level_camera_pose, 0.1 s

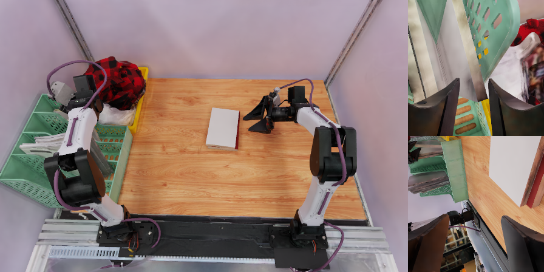R 171 796 561, -88 39 25, 38 92 -9, 66. L -470 739 568, -73 55 39, 34 -20 92, 31. Camera 939, -1 85 53, 100 1 0
R543699390412539525538592491066 L383685392427555539534480592031

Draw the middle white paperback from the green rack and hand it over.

L383685391426556537532482593031
